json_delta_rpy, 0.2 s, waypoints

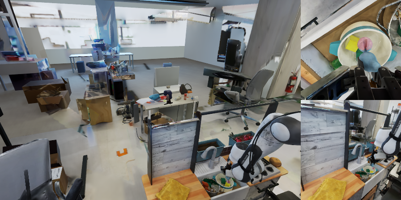R 576 -66 41, 15 -9 -98, 50 86 0, 18. Camera 4 646 972, 89 -21 -41, -23 -97 0

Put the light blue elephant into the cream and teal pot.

{"arm": {"position": {"x": 13.9, "y": 1.5, "z": -25.1}, "rotation": {"roll": -0.7, "pitch": -1.7, "yaw": 0.9}, "grip": 0.00}}
